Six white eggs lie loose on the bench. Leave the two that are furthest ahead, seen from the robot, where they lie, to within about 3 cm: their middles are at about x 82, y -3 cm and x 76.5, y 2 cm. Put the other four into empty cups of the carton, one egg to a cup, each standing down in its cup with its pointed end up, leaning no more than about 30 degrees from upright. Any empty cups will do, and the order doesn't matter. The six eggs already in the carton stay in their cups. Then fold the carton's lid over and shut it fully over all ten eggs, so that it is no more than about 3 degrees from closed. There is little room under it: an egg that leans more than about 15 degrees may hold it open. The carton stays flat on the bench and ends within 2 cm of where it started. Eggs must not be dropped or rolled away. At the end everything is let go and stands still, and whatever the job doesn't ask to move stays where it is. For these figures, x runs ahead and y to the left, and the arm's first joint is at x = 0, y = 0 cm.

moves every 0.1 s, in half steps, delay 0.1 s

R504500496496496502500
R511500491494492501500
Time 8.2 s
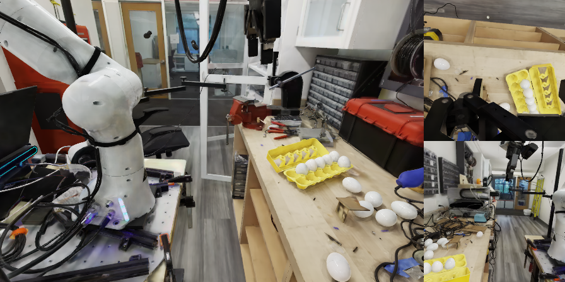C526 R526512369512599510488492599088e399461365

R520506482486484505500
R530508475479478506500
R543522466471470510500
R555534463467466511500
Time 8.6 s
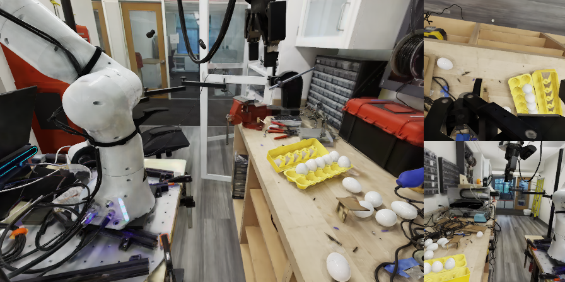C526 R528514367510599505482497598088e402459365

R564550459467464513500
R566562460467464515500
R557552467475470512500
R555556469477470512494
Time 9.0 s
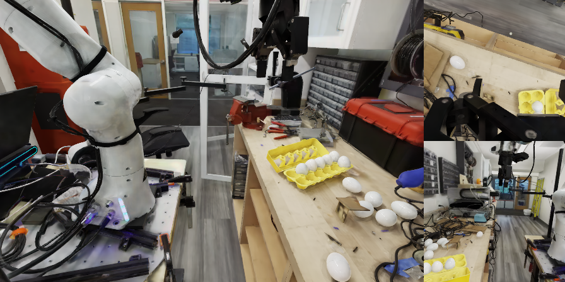C526 R534522361503600491466509594088e411454365

R555556469477470512495
R553558467477472512494
R555566469477472512500
R555570469477472514500
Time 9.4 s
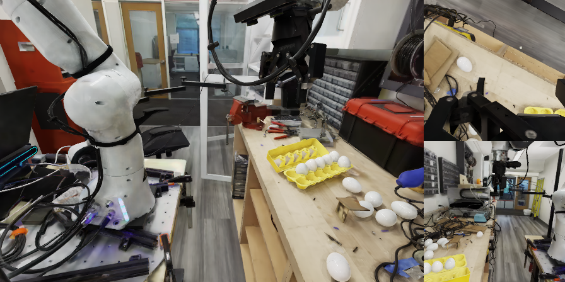C526 R541533356498598480452517586082e423450366

R557574467479472514500
R557578467479472514494
R557578467479474514494
R557578467481474514500
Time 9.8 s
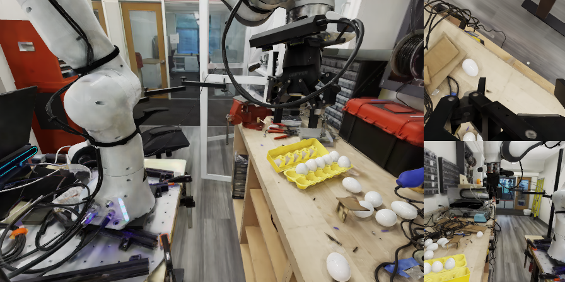C526 R546544352494595471442520579078e434449367

R557576467480474516500
R559576465480474516500
R561576465482476517500
R561578465482476517495
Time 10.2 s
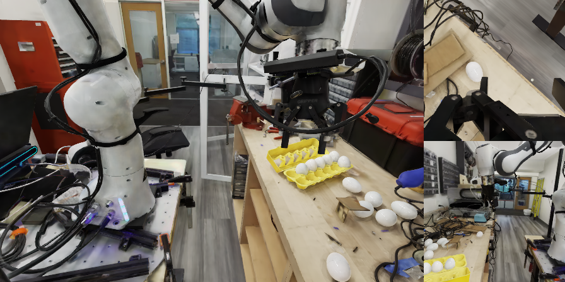C526 R551557348490592462432522570076e447448369

R561578463482476519495
R562580461482476519500
R564580459482476519500
R564580457484478519500
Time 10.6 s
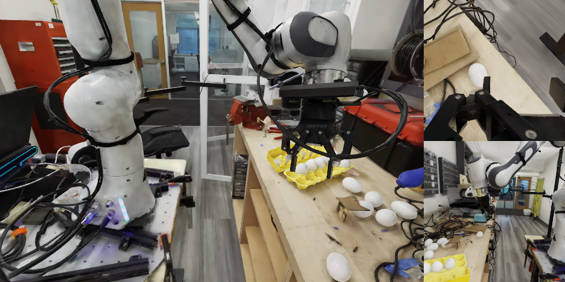C526 R557569343486587453423520560071e462451370

R564580457484478521500
R564580455484478521500
R566580456482476523500
R564578455484476523500
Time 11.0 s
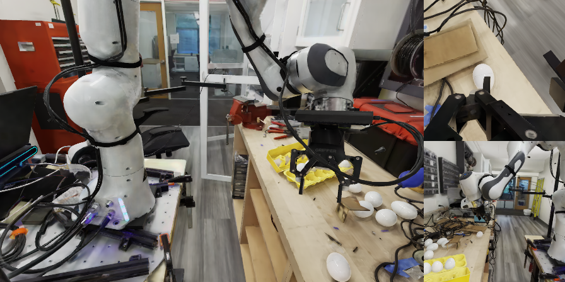C526 R563581338482581444415515551071e478456372

R562574455484478523500
R556564457484480523500
R550552460486482521500
R541540463486486519500
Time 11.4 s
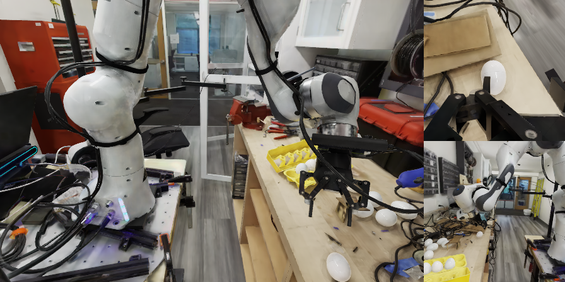C526 R569593334479575437409509541071e491465373

R533520473489490513500
R526512476489492511500
R520508478491492509500
R518506479491494509500
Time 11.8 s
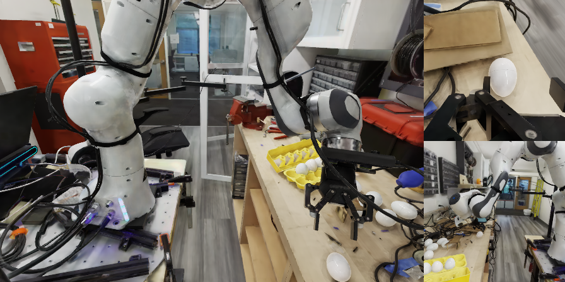C526 R572599331477571434407504536071e498470373

R516506479491494509500
R516506481491494507500
R516506481491494507500
R514506481491494507500
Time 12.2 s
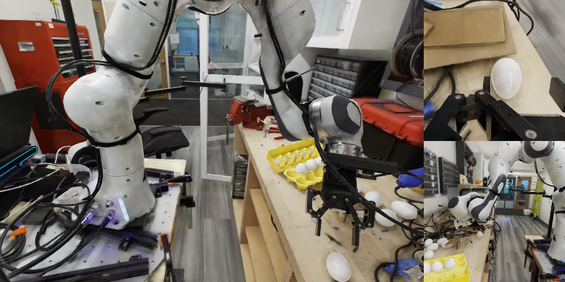C526 R573602329477569432406502534071e501473374

R514500483493496505500
R511494487493496505500
R511488489494498503500
R511486491494498501500
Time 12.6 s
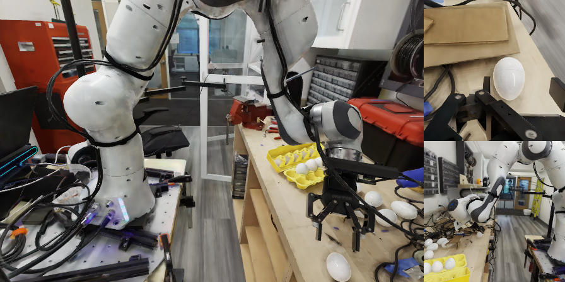C526 R573604328476568431406500533071e502475374

R511486491496498502500
R509486493
R509490493
R504494496
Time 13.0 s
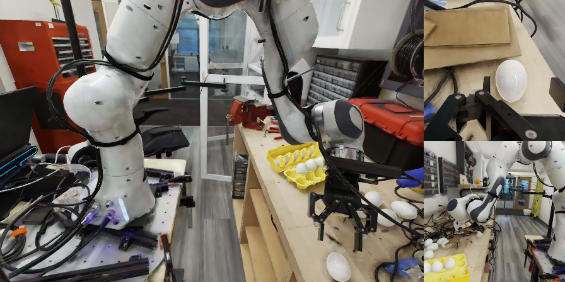C526 R574603327476567430405500533071e503475374

hold
hold
hold
hold
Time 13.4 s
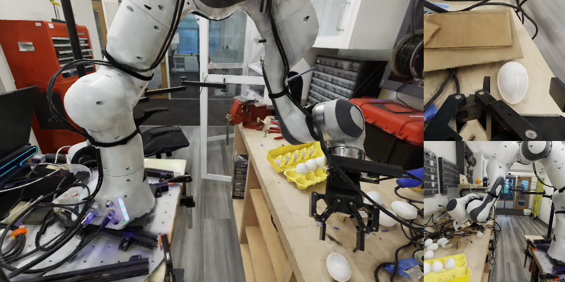C526 R574602327476566429405500532071e503476374

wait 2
R501512494
R499526490498502500500
R499536486
R501542486
R503540488
R505534492
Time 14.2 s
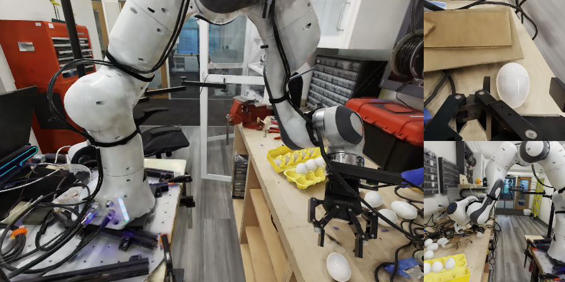C526 R573606325474565428405498532071e505478374

R507530495
R506528497501502494500
R506528497503502494500
R506530497503502494500
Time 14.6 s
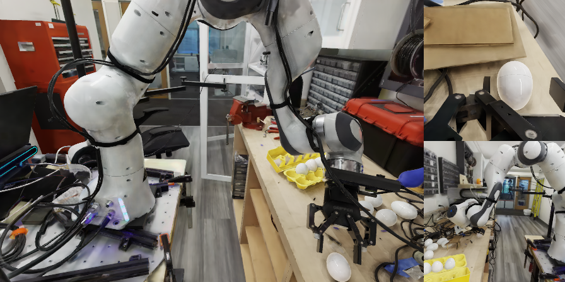C526 R573609324473564428405497533071e507480374

R506526497503502492500
R508522499503502492500
R508516499503502492500
R508512501503500492500
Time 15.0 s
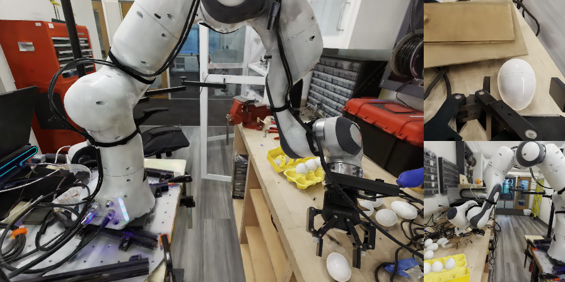C526 R573611323473563428406497533071e508482374

R506512501503500492500
R506512503503502492500
R502510502503502494500
R498508500
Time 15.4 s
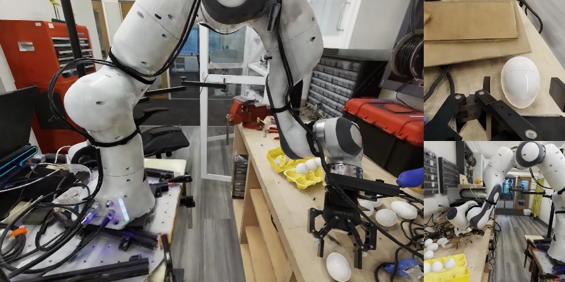C526 R574612323474564428406500533071e508482374

R498504500
hold
R496500502
R496498502
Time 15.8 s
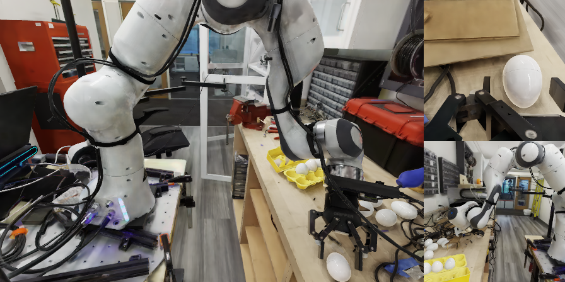C526 R574613323475565428406500533071e508482374

R496498504
R496498504
R498498504
R498498504
R498498502
R498496502
hold
R500496500
R500496500
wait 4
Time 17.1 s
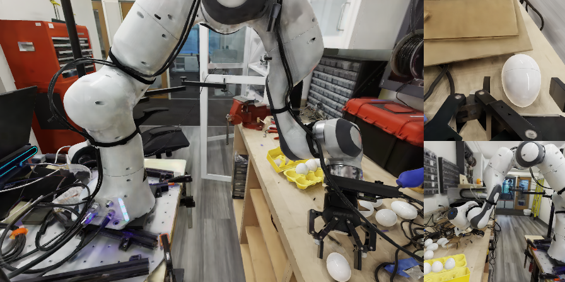C526 R574613323475565428406500533071e508482374

hold
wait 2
R500500500500500500460
R500500500500500500460
R500500500500500500463
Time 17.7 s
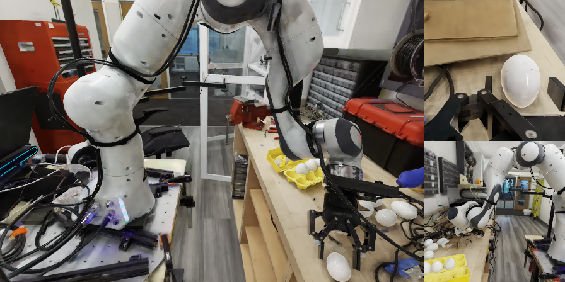C526 R574613323475565428406500533062e508482374

R500500500500500500473
R500500500500500500484
R500500500500500500487
R500500500500500500487
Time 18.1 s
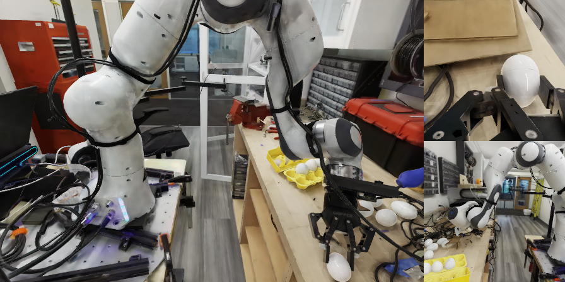C526 R574613323475565428406500533044e508481373

R500500500500500500487
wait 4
R500490502506500499490
R500480504510500497490
R501464516521500492490
R500454528529500489490
R497448552541500486490
R494446570550502484490
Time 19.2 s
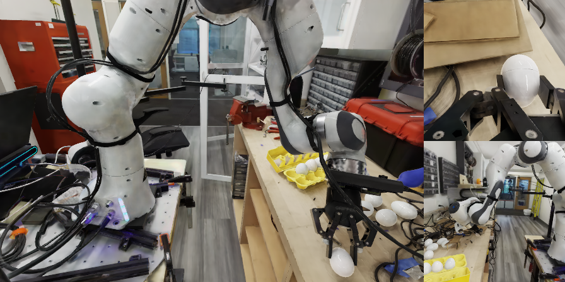C526 R575609325478572434406502533044e504477371

R492452588554502483490
R492458596554500481490
R490474571539500487490
R490480573537500487490
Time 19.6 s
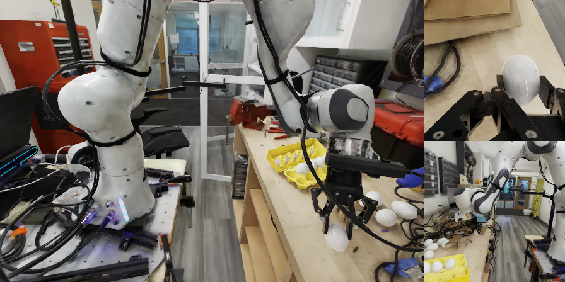C526 R576602336486587453406504535044e494467368

R493486582541500488490
R496492570535500489490
R497488574537500487490
R501488582539500485490
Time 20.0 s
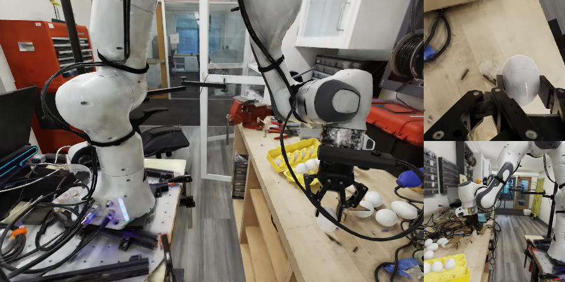C526 R575599347492595469407504536044e488462367

R500490570535500489490
R501490576535500487490
R503490583539500485490
R504492573533500487490
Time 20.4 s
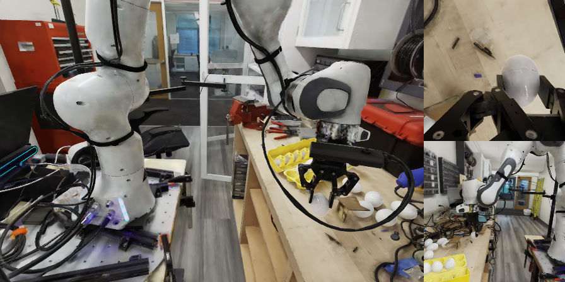C526 R575598359498599485407503537044e484460366

R503492575535500485490
R505492581537500485490
R506494571533500487490
R505496575535500485490
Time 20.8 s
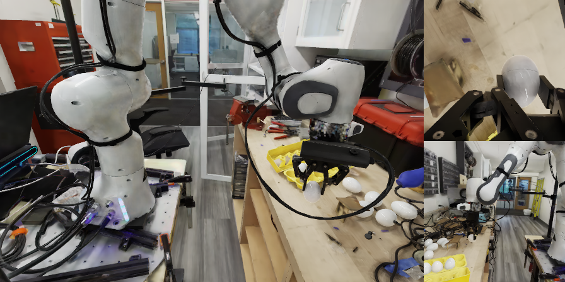C526 R575597371504600503408503539044e481458366

R507496581540500483490
R508496569533500485490
R510498571535500485490
R511498579538500483490
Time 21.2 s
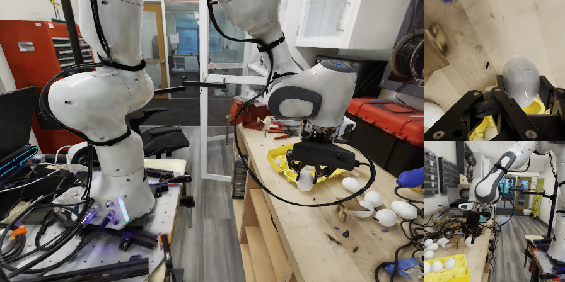C526 R575597382511597521408502539043e480458365

R512498565531500485490
R514504569533500485490
R518508570535502485490
R520510564533502485490
